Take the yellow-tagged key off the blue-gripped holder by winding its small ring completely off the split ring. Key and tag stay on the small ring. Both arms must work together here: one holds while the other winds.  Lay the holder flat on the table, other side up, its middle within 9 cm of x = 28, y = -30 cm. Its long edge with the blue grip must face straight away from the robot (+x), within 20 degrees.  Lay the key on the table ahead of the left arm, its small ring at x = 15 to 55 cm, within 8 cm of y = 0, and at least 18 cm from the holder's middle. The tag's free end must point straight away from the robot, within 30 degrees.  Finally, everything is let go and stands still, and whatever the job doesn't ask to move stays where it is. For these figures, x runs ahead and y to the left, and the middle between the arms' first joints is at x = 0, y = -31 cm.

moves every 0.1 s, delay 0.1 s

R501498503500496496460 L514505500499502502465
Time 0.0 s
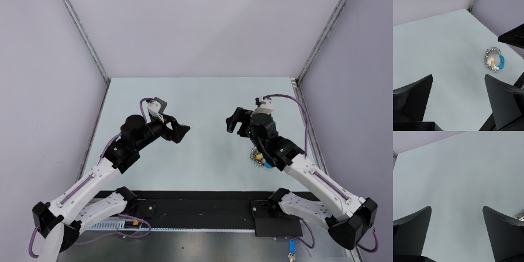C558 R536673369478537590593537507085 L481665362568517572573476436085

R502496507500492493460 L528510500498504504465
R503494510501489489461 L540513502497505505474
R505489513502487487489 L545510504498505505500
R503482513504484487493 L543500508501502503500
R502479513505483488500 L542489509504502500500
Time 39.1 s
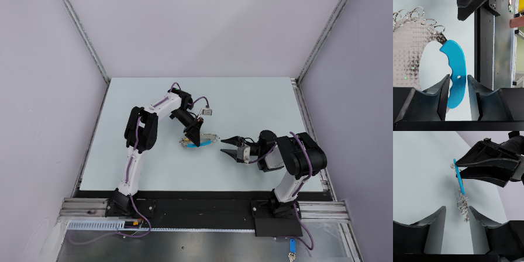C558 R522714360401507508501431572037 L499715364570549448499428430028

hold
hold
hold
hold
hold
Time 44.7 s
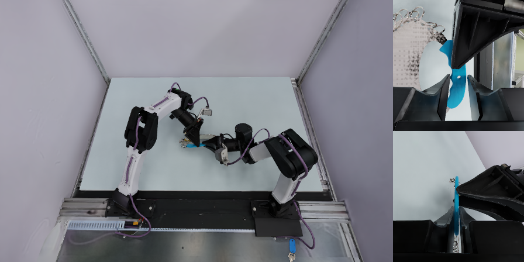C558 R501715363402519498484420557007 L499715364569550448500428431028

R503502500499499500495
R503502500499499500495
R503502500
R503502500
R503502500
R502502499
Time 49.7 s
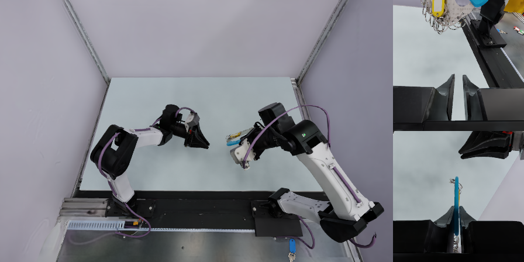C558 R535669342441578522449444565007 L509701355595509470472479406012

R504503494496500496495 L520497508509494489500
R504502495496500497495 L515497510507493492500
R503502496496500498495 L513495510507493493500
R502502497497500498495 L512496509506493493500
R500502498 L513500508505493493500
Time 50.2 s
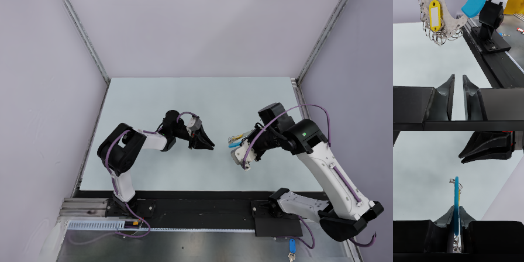C558 R537670341444580520448447567007 L514700353595502469470490405012

L514503507504493493500
L512503508503493494500
L509500509503493495500
L507499510502493496500
L505500510501493497500
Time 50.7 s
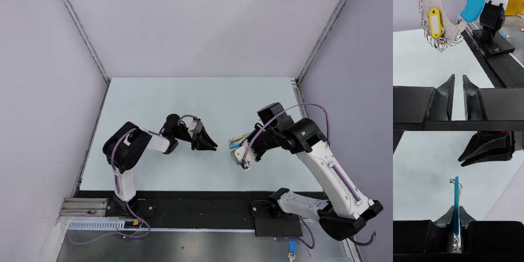C558 R537670340444581518447449568007 L517700353595498469469496405012

L505501510500493498500
L505503509500493498500
L504503508499494499500
L503502506499496499500
L502499505
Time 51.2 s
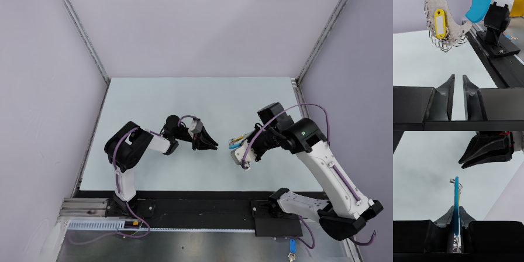C558 R537670340444581518447449568007 L518700354596497473473497404012

L501498503
L500498501
hold
hold
hold
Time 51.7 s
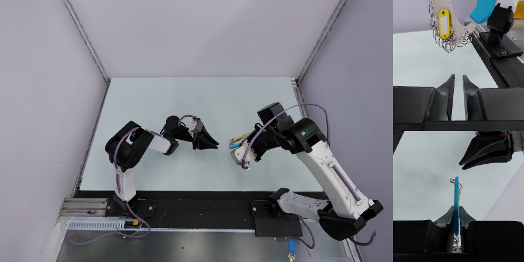C558 R537670340444581518447449568007 L518700355597496475475497403012

hold
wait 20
R499499501496506501495
R497497503491512503495
R496496505487518504495
R497496506485521504495
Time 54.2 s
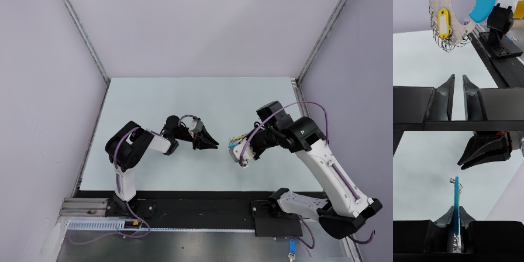C558 R536669341444581519452450572007 L518700355597496475475496403012

R498498505484522504495
R499498504484523504495
R501499503483523504495
R501499503483524504495
R502500503482524504495
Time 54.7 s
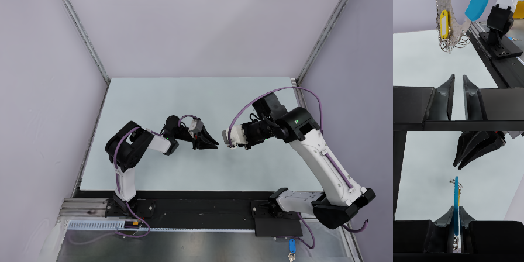C558 R533667345444581519474461588007 L518700355597496475475496403012

R504501503481524504495
R506501504481525504495
R506501502481524504495
R505502500480524504495
R505502499480523505495
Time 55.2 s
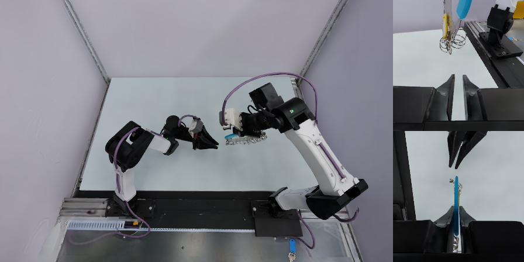C558 R533666349445581521501476597007 L518700355597496475475496403012

R506503500479523505495
R506503499479523505495
R505502498479523506495
R504502497479523506495
R505502496479523506495
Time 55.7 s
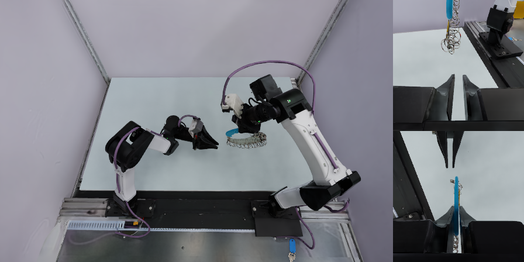C558 R534666353447582521529494596007 L518700355597496475475496403012

R505502497479523507495
R504502494483516505495
R503502491487510504495
R501501489490504503495
R501501488492502503495
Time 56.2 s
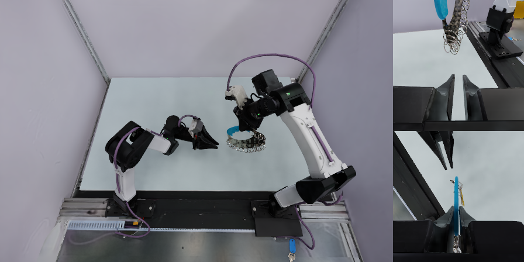C558 R535667355448583521548508587007 L518700355597496475475496403012

R501501489493501502495
R502501490494501502495
R502501491495501501495
R501501494496500501495
R500500496
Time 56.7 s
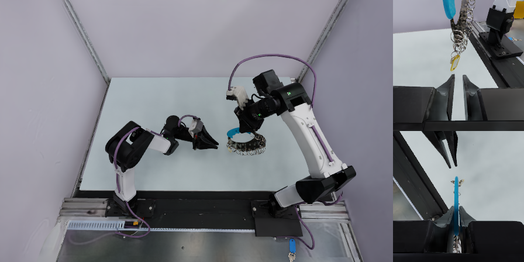C558 R535667353447583518550513586007 L518700355597496475475496403012

R500500498
hold
hold
hold
hold
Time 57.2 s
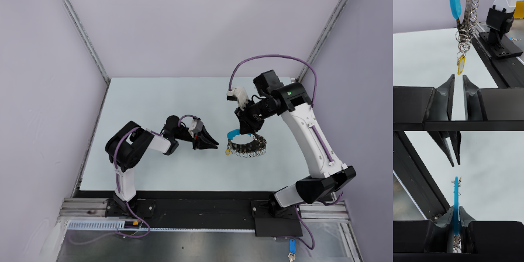C558 R535667352447583516549515586007 L518700355597496475475496403012

hold
hold
hold
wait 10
R499500499505495498495
R497499496509489497495
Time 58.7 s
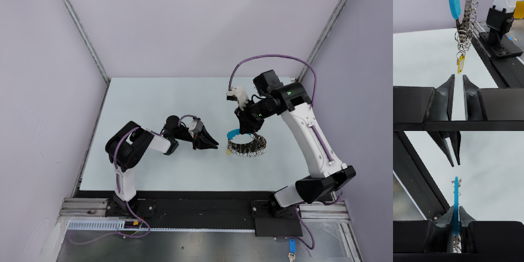C558 R535667352447583516549515586007 L518700355597496475475496403012

R496499494512483496495
R496499492515480495495
R498499491516479494495
R499501490516478493495
R500503491516478492495
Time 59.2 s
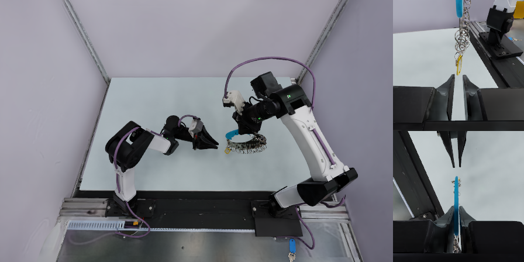C558 R534666351446583516535505594007 L518700355597496475475496403012

R500505491516478492495
R501506492516479492495
R502505492516479492495
R502505493517479493495
R501505494517478493495
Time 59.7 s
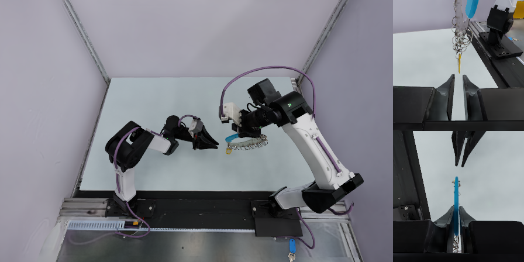C558 R533666347447584516506486599007 L518700355597496475475496403012

R502506494517478493495
R502505494517478493495
R502506495517478493495 L502500500
R502506495517478492495 L503501500500502500500
R503506495517478492495 L505501500500503500500
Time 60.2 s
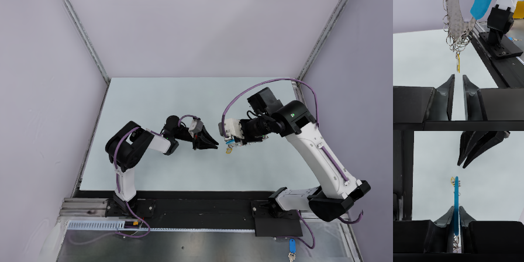C558 R533667344448584516483471594007 L518700355597496475475496403012

R503506496517478492495 L505502499500504500500
R504507496517478493495 L506506498499504500500
R504507497517478493495 L506510497498505501500
R504507497518478493495 L506512497497505501500
R503507497518478493495 L506512497496505501500
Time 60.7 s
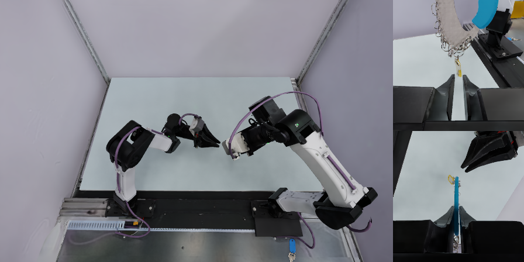C558 R535668340449584517455458579007 L520698355596495471471500404012

R503508498518477493495 L506511497497505501500
R504507498518477493495 L506511497497505501500
R504508500518478492495 L506510497497505501500
R504508500518478492495 L506511496497505501500
R503507501514483494495 L504511497496504502500
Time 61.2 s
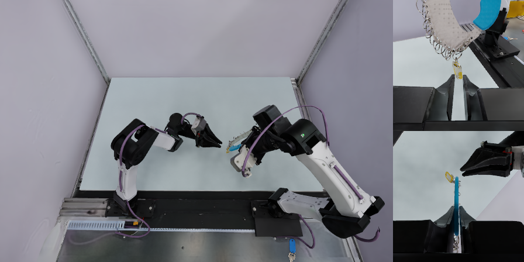C558 R536669338449584518437449559007 L521698355594494467467500406012

R501505503509489495495 L503511497496503502500
R500504504506494497495 L501510498496502502500
R499505504504497497495 L501511498497501502500
R500505503503498498495 L501511499497501502500
R500505503502499498495 L501512499497500502500
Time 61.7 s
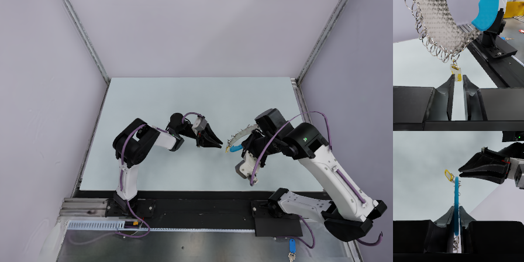C558 R537670337450584519427447543007 L522698355593494464464500407012

R501504503 L501511499497500502500
R500502502 L501507499
L501502499
hold
hold
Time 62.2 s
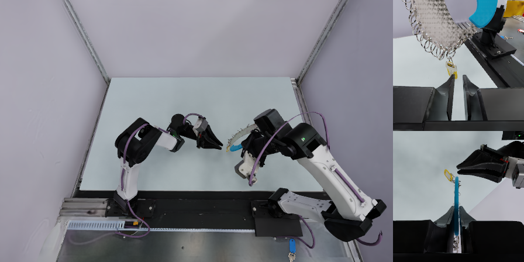C558 R537671338451585520426447542007 L523701354593495464463497407012

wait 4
L502500502
L504500503
L506499504
L508499505
L509500506
L509501507
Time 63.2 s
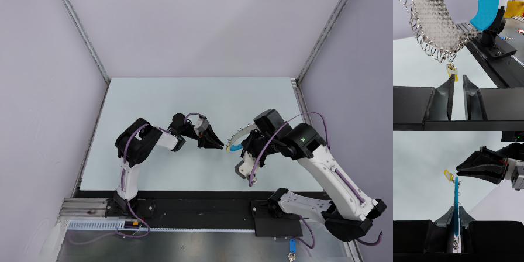C558 R537671338451585520426447542007 L524700354593494463463498407012

L507502506
L504502505
L502502504
L502502503
L502502503
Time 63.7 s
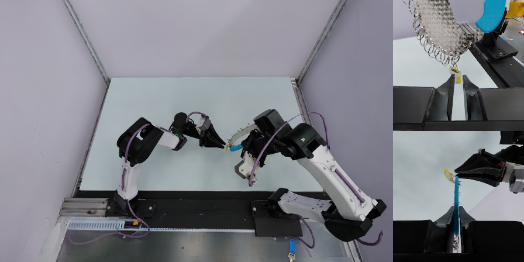C558 R537671338451585520426447542007 L525700355593494463463497407012

L502502503
L502501503
L501501502
hold
hold
hold
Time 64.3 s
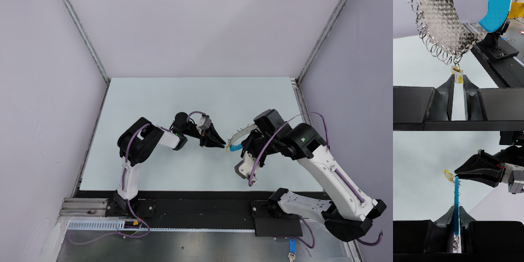C558 R537671338451585520426447542007 L526701356593495464464496407012

L502499500
L503499499
L505499499
L505500498
L506500499
L505500499
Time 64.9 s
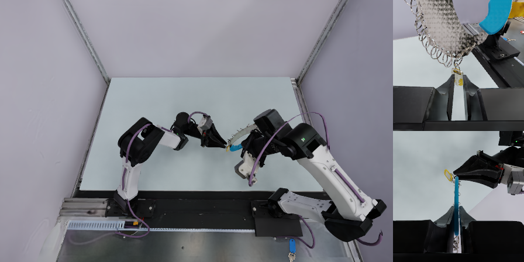C558 R537671338451585520426447542007 L527701356593495464464497407012

L504500499
L502499499
hold
hold
hold
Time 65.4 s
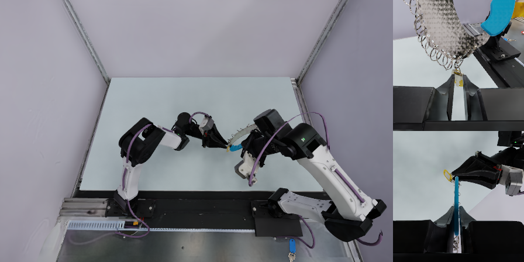C558 R537671338451585520426447542007 L528701355593495464464496407012

hold
hold
L500499500500501499488
L500499500500501499488
L500499500500500499493
hold
